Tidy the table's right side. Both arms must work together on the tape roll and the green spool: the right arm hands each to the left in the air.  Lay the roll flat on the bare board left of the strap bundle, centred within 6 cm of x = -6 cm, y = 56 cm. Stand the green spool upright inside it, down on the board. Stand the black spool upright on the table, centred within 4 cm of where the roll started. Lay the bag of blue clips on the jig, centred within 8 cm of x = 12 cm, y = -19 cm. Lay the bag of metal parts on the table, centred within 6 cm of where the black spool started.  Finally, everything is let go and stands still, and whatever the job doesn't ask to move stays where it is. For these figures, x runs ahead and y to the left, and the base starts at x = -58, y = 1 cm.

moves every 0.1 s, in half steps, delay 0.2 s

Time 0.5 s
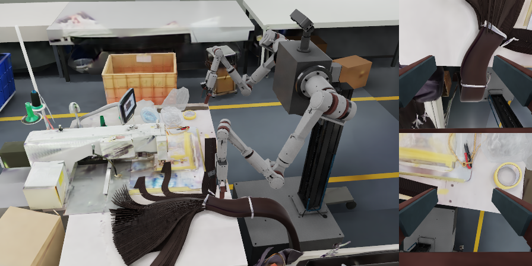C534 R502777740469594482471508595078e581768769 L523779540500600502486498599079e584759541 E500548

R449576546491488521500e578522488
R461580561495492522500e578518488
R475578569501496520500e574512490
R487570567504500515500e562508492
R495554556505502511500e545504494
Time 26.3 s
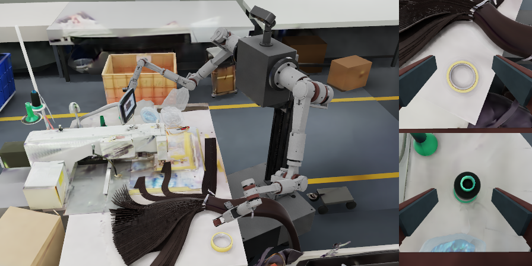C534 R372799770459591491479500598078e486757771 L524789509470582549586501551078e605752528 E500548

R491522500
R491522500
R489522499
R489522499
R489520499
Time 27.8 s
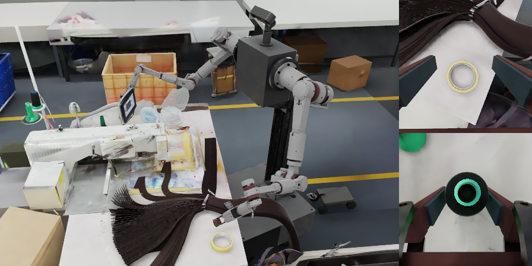C534 R367810770459591491479500598053e485757771 L524789509470582549586501551078e605752528 E500548

R508478502
R519466507502494501490
R530458511502490501490
R544452520500486500490
R556448526500482500490
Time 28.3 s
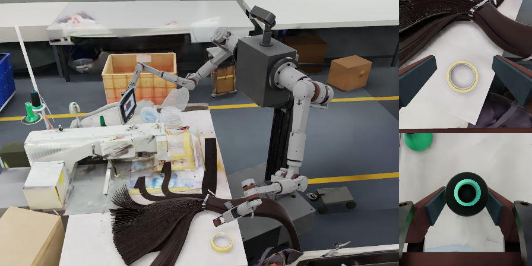C534 R371804770460591490475500597053e487757773 L524789509470582549586501551078e605752528 E500548

R565448535502482501490
R570448539502482501490
R572448543500482500490
R572448545500482500490
R571450546502482501490
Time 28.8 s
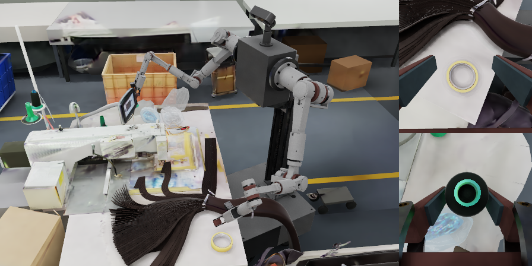C534 R389789778463591482457501590053e494759785 L524789509470582549586501551078e605752528 E500548

R572450545502482501490
R569450546502482501490
R569450546500482500490
R571450546500484500490
R568450547502484501490
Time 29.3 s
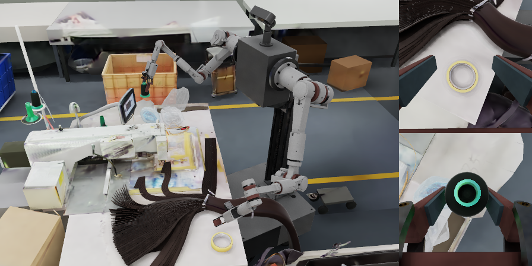C534 R409775789467591475441501581053e502756799 L524789509470582549586501551078e605752528 E500548

R568450547502482501490
R568448547500482500490
R557456542500486500490
R546466534502488501490
R524482519502494501490
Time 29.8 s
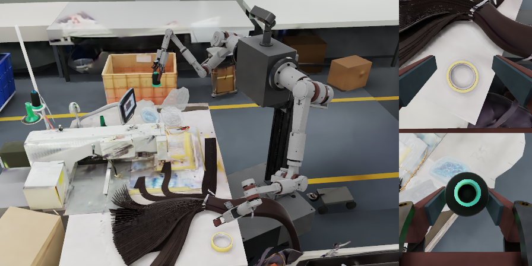C534 R427761801471591469429501570053e507752810 L524789509470582549586501551078e605752528 E500548

R504496506
hold
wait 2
R507510495501496498490e505504498
R524536478503484499490e524516492
R546566461505470498490e549532482
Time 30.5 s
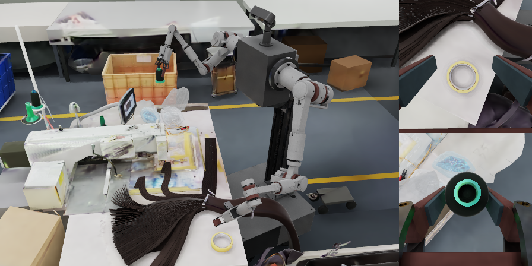C534 R431759804472591470426500567053e512752813 L524789509470582549586501551078e605752528 E500548

R573592447506458496490e570540477
R596604436504450496490e590544471
R615608430501448494490e606542470
R630602428498446495490e616534468
R637592432497448496490e622526467
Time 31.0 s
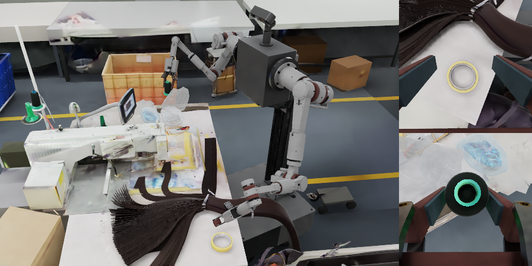C534 R449780791486593465407499536053e526759808 L524789509470582549586501551078e605752528 E500548

R631574438495454497490e616514468
R615554448493462496490e600506474
R588538461494472499490e577500480
R555522476496484500490e549498486
R522508491e518500495
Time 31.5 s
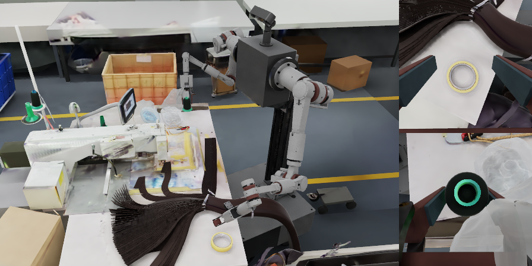C534 R483800774504591459401500490053e554764800 L524789509470582549586501551078e605752528 E500548

R504502500
hold
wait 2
R501510498
R501522498
R502526501
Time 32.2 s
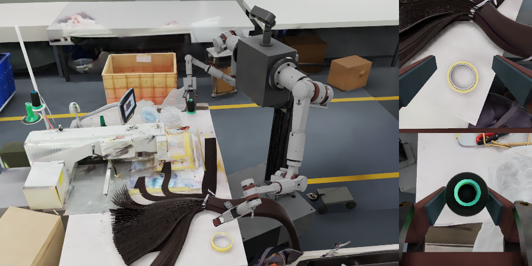C534 R485801772505591458401500487053e560764799 L524789509470582549586501551078e605752528 E500548

R502526501
R503524499
R503524499
R503518499
R503512499
